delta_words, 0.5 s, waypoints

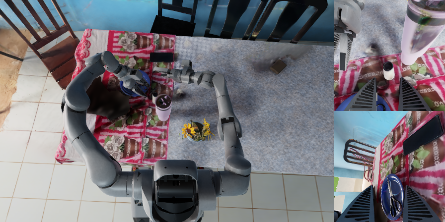R -29 1202 713, -79 47 40, 52 86 2, 75. L -104 1199 582, 56 82 -11, -25 3 -97, 56. Camera 1328, 1 94 35, 100 -1 0

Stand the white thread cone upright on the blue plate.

R open 1 L right 10 down 2 near 6 tipnear 3 ccw 5 tipright 5 open 1
